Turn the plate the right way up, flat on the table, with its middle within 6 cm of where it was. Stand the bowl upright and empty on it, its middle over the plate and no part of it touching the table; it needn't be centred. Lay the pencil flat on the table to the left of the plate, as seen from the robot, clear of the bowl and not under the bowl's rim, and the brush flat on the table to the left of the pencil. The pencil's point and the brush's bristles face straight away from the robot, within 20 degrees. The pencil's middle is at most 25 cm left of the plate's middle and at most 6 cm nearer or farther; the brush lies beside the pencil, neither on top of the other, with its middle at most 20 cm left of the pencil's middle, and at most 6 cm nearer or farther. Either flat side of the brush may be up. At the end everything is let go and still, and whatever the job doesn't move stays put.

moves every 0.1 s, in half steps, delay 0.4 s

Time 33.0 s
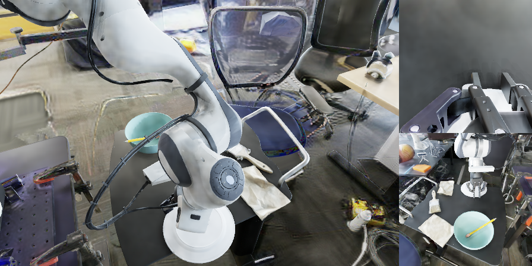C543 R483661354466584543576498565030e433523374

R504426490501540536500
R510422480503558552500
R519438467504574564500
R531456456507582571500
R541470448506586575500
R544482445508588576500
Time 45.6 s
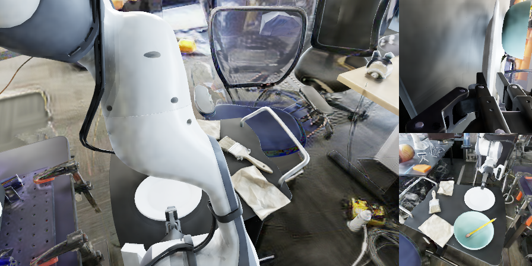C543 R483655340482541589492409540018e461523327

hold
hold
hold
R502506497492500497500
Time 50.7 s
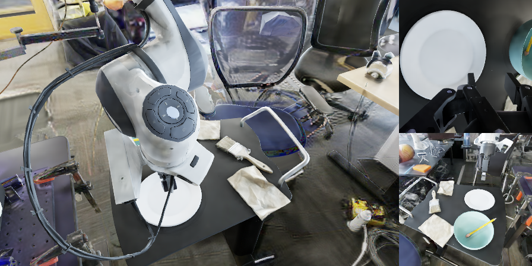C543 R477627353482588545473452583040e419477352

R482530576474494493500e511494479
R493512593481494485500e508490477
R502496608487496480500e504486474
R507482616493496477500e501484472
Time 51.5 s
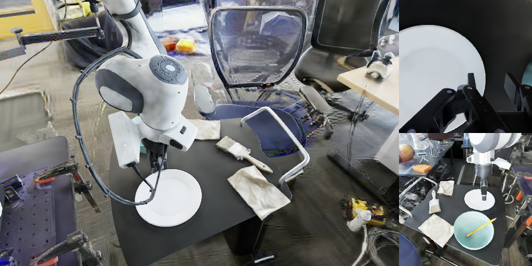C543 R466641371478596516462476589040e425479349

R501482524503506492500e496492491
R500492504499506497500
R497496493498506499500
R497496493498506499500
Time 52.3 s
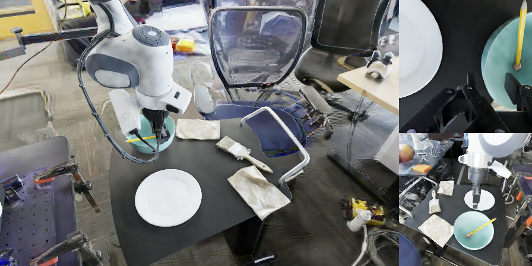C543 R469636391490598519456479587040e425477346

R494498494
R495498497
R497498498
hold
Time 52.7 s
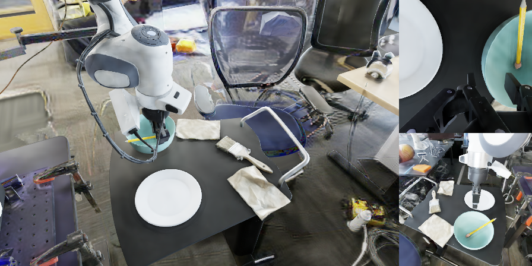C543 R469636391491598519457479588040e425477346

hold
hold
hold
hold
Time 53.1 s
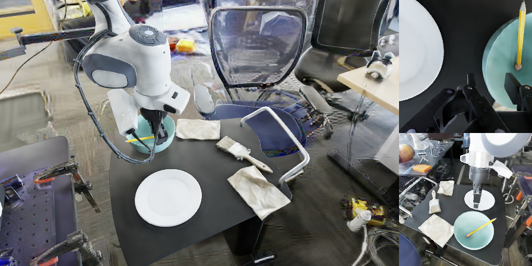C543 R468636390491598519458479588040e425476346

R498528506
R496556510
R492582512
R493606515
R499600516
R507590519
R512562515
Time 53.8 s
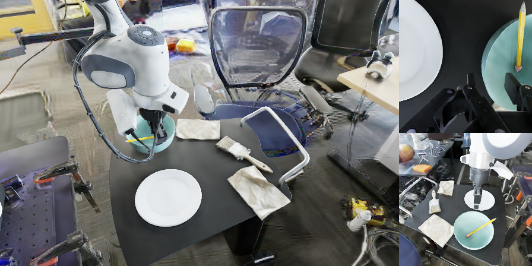C543 R467638391492598518457480588040e425478346

R515540514
R514524511
R513516509
R512514508
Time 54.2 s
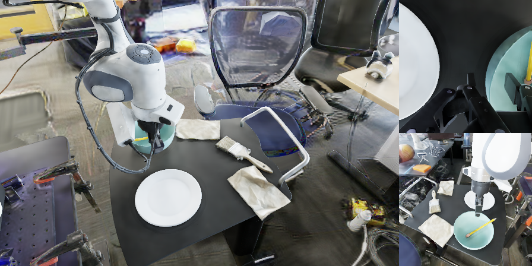C543 R464649392492598517458481589040e431485350

R511516505
R510516504
R506514502
R502510501
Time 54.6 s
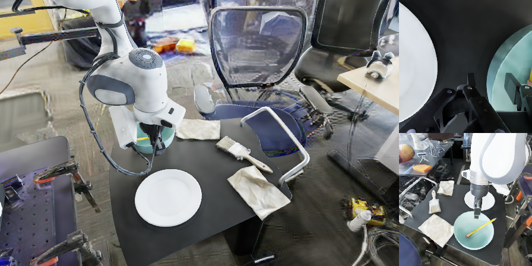C543 R465651393492598517458481589040e434487351

R499504502
hold
R499496502
R500494500
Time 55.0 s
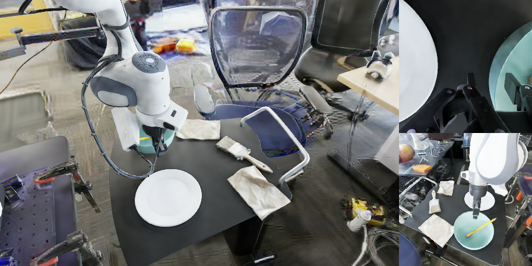C543 R466652393492598519458480588040e435489351

R498496499
R499496497
R499496497
R499496497
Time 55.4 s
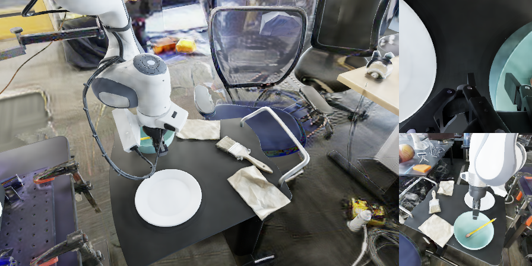C543 R466653394491598519458479588040e436490351

R499496497
R499496497
R499496497
R499496497
R498496499
R498496499
R497496498
R497498498
R497498498
hold
R498500499499500502460
R498500499499500502460
R500500500499500502463
R500500500499500502472
R500500500499502502481
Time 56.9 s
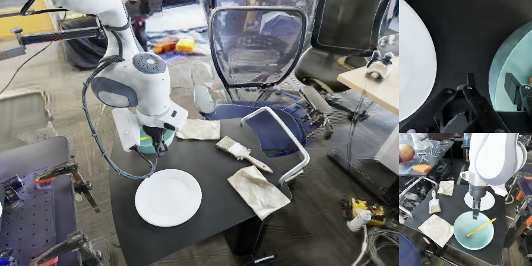C543 R466653394491598519458479588039e435489351

R500500500499502502491
hold
R498504499
hold
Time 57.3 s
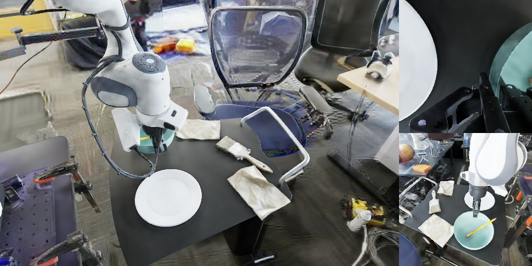C543 R466652393492598518457480588007e435489351

hold
hold
hold
hold
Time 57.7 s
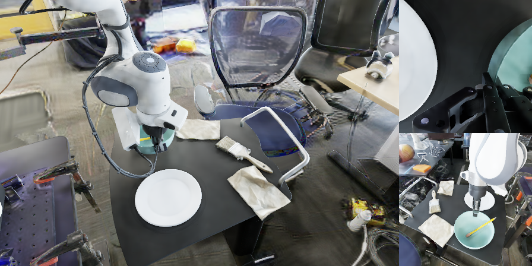C543 R466652393491598518458480589003e434489352

R499480502
R499458502
R504424490
R508394479
R522402436
R530422398
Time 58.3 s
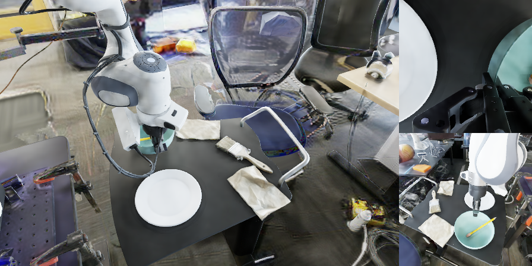C543 R466652393491598518458480589003e434488351

R538452366
R544478350
R549490346
R550496351504494500498
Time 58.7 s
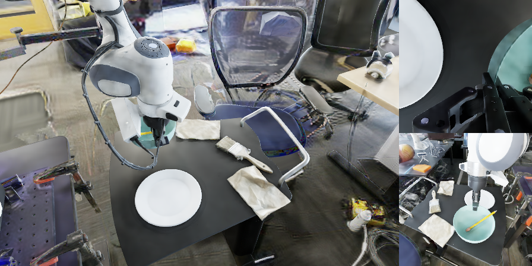C543 R469642390491598517458480589003e429481348

R550496359506494499498
R552494362504494498498
R549498375504494498498
R545506384504494498498
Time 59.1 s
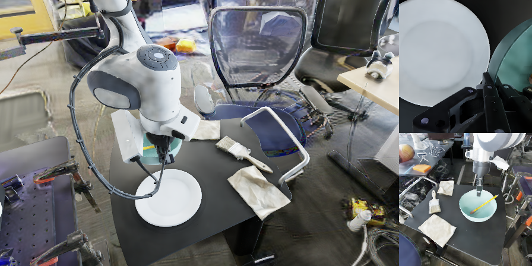C543 R475639368491598517460481590003e430477339

R536526421505494496498
R532546449505494496498
R523560479504494498498
R520570498504496498498
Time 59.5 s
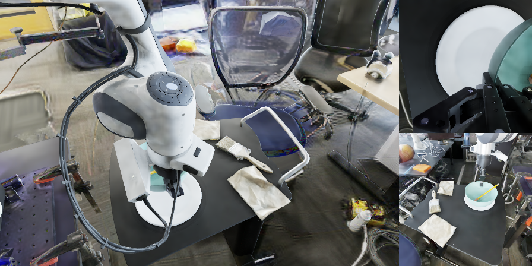C543 R482640346490598517460480590003e434477330

R520562510503498495498
R524552511503498492498
R523536508503498492498
R525522506503498492498
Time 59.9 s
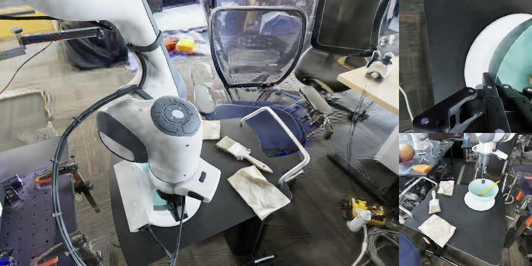C543 R484644336489598517459480589003e438479325

R526512504503500492498
R524508503503500492498
R522506502503500492498
R519506503503500492498
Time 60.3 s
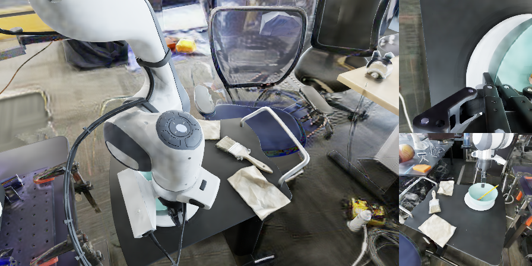C543 R483651337488598517459479589003e443484326

R517508504502500494498
R511506502
R506506502
hold
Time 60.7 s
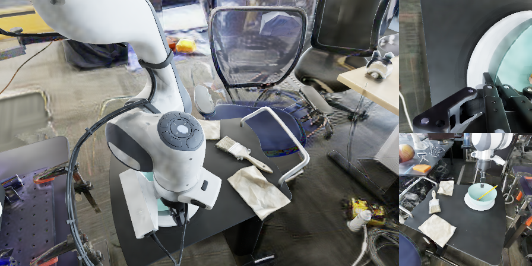C543 R485651337489598517459479589003e444485326

hold
hold
hold
R498500499500500500528
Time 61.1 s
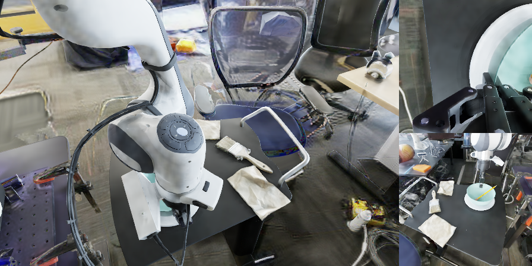C543 R486652337491598518458480588003e445486325

R498500499500500500528
R498500499500500500525
R498500499500500500516
R498500499500500500508
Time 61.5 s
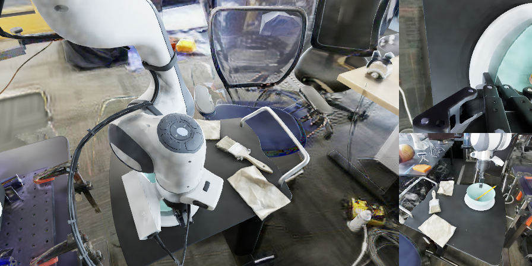C543 R486652337491598518458480588004e445486325

hold
hold
hold
hold
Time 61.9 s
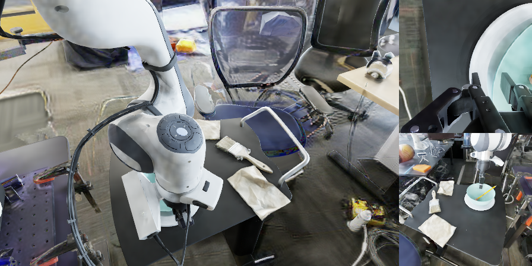C543 R486652337491598518458480589030e445486325

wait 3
R502472494500500500505
R504446490500500500505
R500406496492490505500
R492372502484482511500
R472384532470470521500
R453410563458462525500
R439446580448454529500
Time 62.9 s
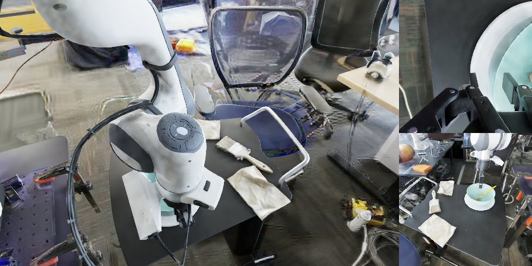C543 R488650337492598518457480588035e443485325

R439476577444452528500
R453488563445456527500
R471492546447460523500
R492500521456470517500
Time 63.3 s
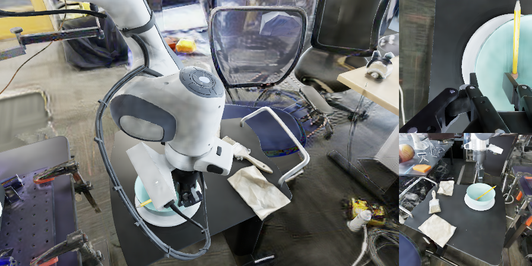C543 R486637341482598503443487581035e433477333

R505504503462480511500
R513504487472490506500
R516498479480498502500
R515492476484502499500
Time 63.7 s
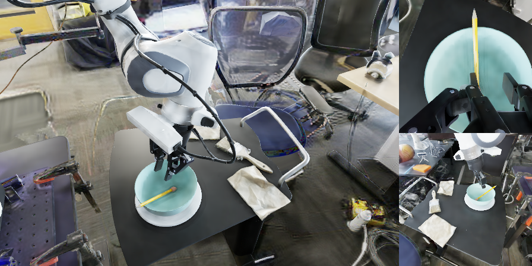C543 R476635356471593477425494566035e427479346

R512486477485502498500
R510484480487502499500
R509484482487502499500
R508486488489502498500
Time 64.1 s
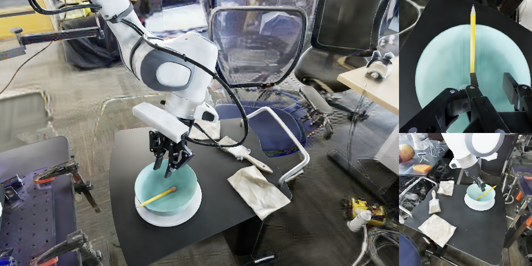C543 R476637358470590467421495561035e428483352

R504492493492502497500
R499498497
hold
hold
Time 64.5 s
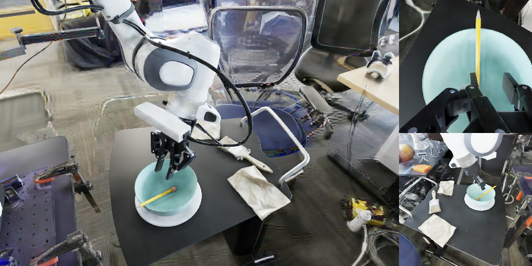C543 R477636356470588464421498561035e428483352

hold
hold
hold
R492526490502498501500
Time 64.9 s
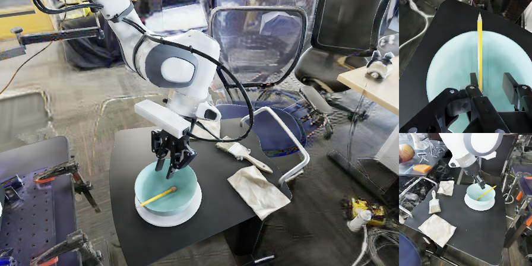C543 R477635355470588462421500562035e427483353

R485554479502494501500
R477578466502492501500
R470596457502490501500
R469588459503490502500
R474572467506490502500
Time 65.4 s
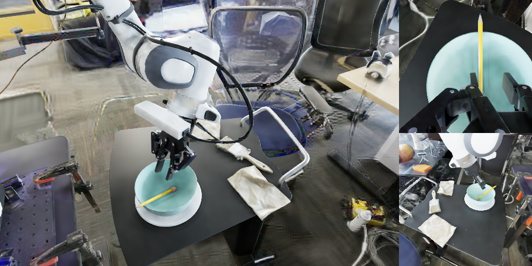C543 R477636354470587461421501562035e428484354

R483544482507492500500
R490522496509494501500
R497506505509496501500
R499500509509496501500
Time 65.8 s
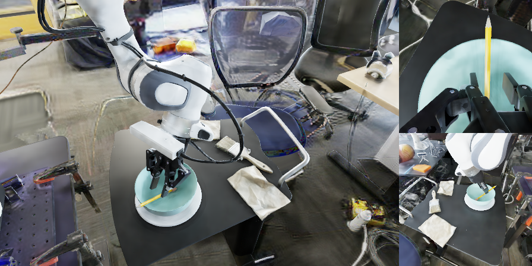C543 R473647348471586458420502560035e431490357

R499500509509496501500
R499500509509496501500
R497500508509498501500
R495498504507498500500
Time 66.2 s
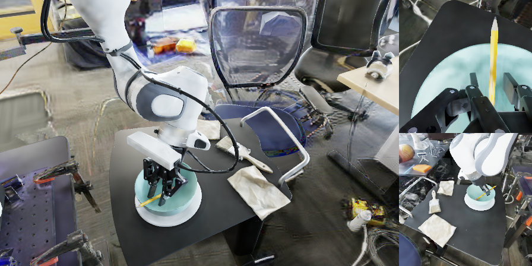C543 R472651345471586457419502559035e432493358

R494494501
R493494500
R494494501
R496496502
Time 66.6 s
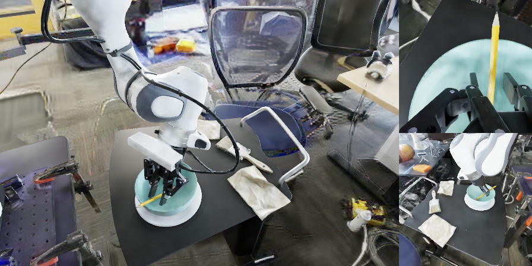C543 R472652346472587459418500557035e433493358

hold
hold
hold
hold
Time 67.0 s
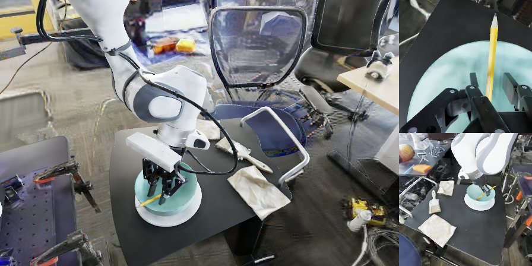C543 R471651347472588461418499557035e433491357

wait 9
R503502499497500501465
R503502499497500501465
R503502499497500501468
R504502498497500501477
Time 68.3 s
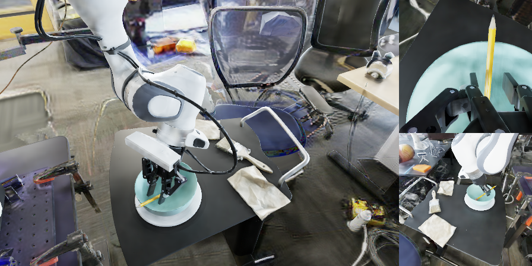C543 R471651347472588461418499557035e432491356

R504502498498502499486
R504502498498502499494
R502500497498502499494
R501500498498502499494
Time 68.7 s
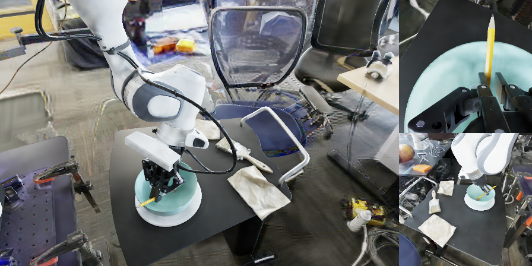C543 R471651347472588461418499557010e432491357

hold
hold
hold
hold
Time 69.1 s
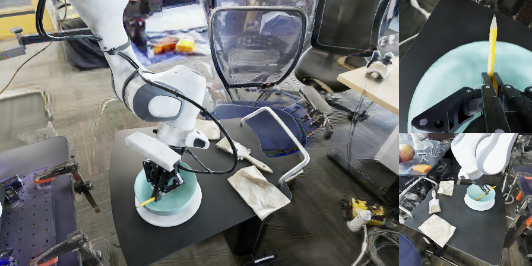C543 R471651347472588460418500557006e432491357

R500472500
R500442500
R496416510516488494494
R493392522534476488494
